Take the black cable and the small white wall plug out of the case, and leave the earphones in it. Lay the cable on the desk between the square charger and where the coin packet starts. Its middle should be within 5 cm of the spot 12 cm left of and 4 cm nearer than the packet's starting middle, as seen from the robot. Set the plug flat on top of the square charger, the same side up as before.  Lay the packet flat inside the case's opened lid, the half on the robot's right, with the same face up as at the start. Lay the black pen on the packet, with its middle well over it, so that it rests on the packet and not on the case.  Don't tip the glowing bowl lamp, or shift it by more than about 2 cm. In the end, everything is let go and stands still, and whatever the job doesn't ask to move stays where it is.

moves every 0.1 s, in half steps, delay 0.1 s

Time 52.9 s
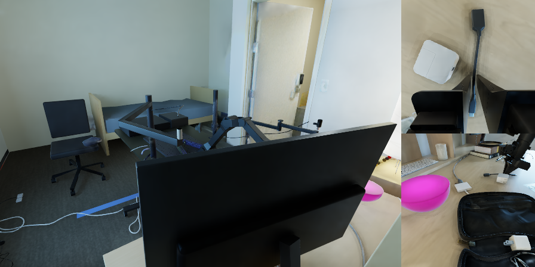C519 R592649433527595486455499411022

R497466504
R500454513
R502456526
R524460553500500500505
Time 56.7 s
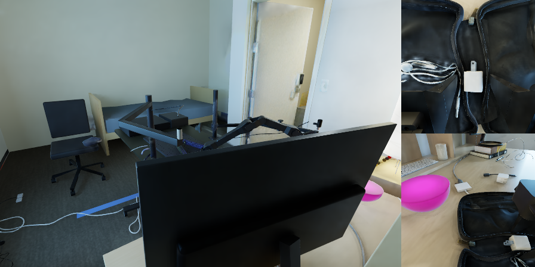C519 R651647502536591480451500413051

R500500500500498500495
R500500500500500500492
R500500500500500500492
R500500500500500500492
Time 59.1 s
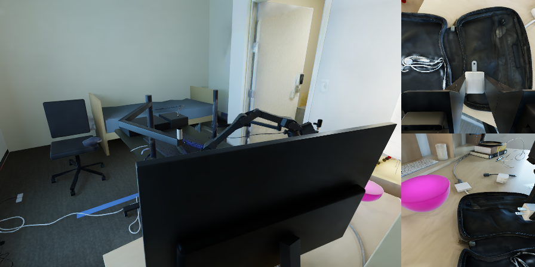C519 R640633495533591476447497415023

R414492389492520506500
R415494391490520507500
R414494389490522507500
R414496389490524507500
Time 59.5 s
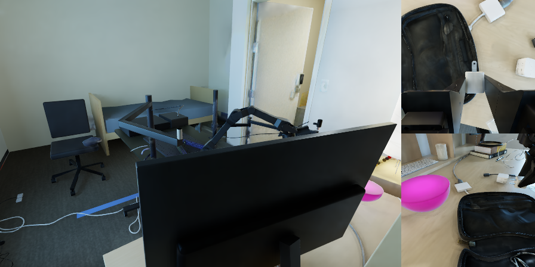C519 R620632470523591465435488425023

R417498391492524506500
R420500392492522506500
R440514409494518505500
R457524423496516504500
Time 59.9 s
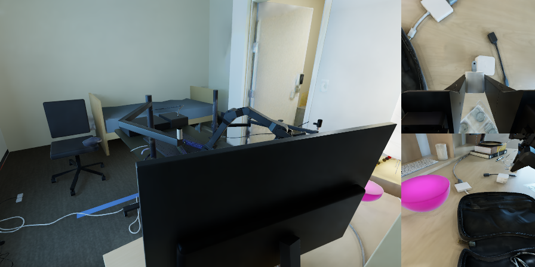C519 R606632451514590458426482435023

R483538453497508504500
R500542473
R508534489
R504526496
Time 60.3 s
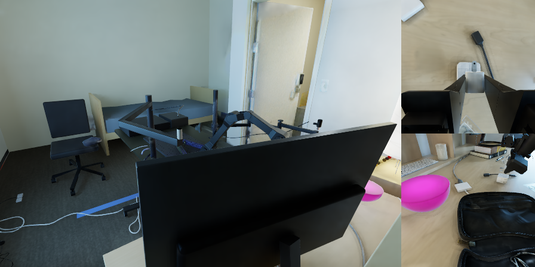C519 R602640443510589456423479440023

R502512499
hold
hold
hold
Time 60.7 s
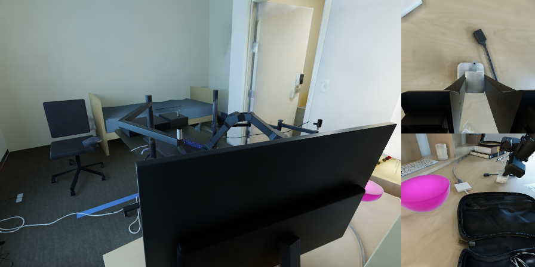C519 R603642442510589456423479440023

R500498500500502500517
R500498500500502500517
R498480501500500500511
R496462504
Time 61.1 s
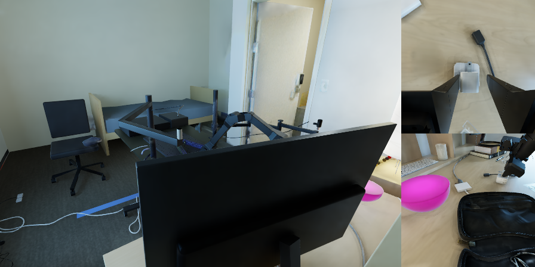C519 R602641442510589456423479440041

R483450515501488502500
R472450525499476503500
R454468538497450508500
R445480547494430510500
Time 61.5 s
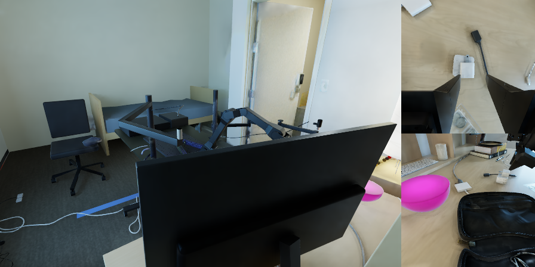C519 R597632447515590458435477428040

R441490552487416511500
R441496552485414510500
R441500552479414508505
R440502550474416506505
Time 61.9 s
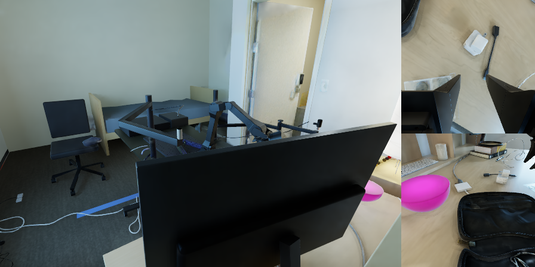C519 R585631458532588465488467406042

R442506549469416504505
R443506551464418504500
R443506551460420504500
R442506549455422504500
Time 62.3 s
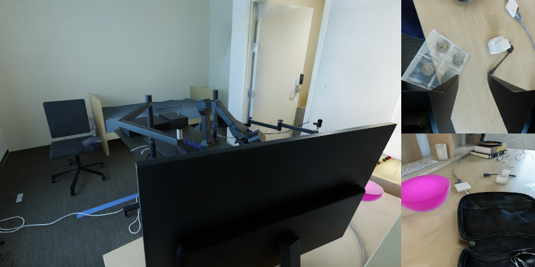C519 R575632467548582469534450420045

R443508546450428502505
R445512547447434502505
R460520540453448501500
R473526531461458502500
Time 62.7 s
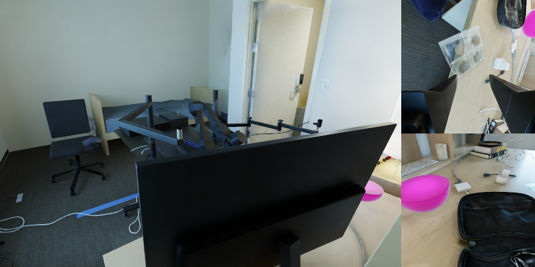C519 R564634477561573471565432465050

R495540516476476501500
R511552504488488499500
R519546497
R514540497
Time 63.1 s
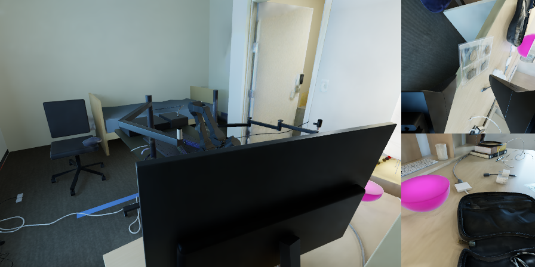C519 R564643480567568471568428487050

R510518497
R500508500
R497502499
R498504501
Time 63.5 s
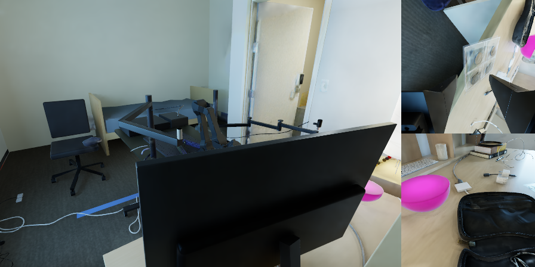C519 R565645480567568470567427487050

R498504501
R496504502
R496502502
R496504502
R498504501
R498504501
R496504502
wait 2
R502506499
R506510499
R505512497
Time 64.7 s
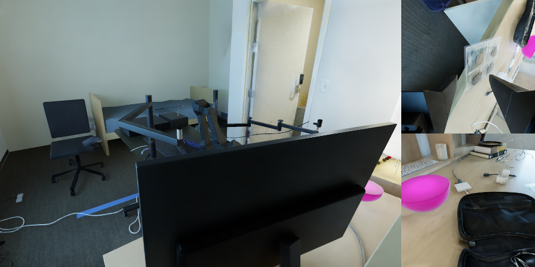C519 R565646480567569470568428487050

R506508495
R509504496
R509504496
R511504495
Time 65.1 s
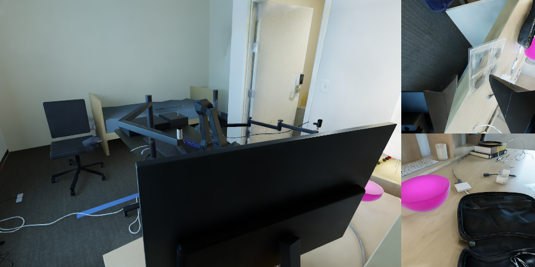C519 R566649479566569471569429487050

R508504494
R508502494
R508502494
R509504496
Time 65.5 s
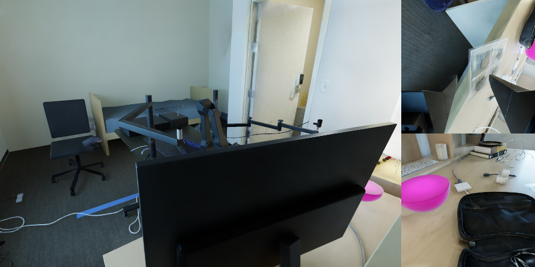C519 R567650479566569471569429487050

R509502496
R509502496
R508504494
R508504494
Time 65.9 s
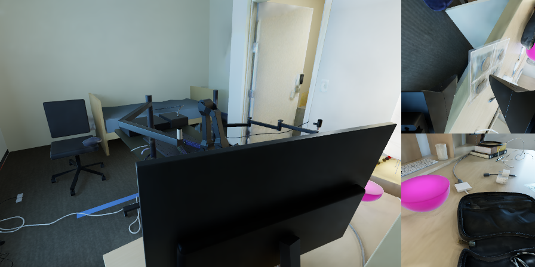C519 R569651478566569471569429487050

R506500495
R503498496
R503498496
R504498498
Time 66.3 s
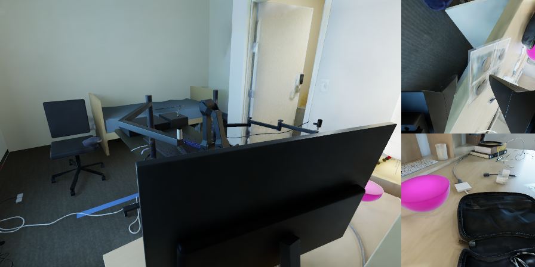C519 R569652478566569471569429487050

hold
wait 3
R500500500500500500495
R500498500500500500495
R500500500500500500490
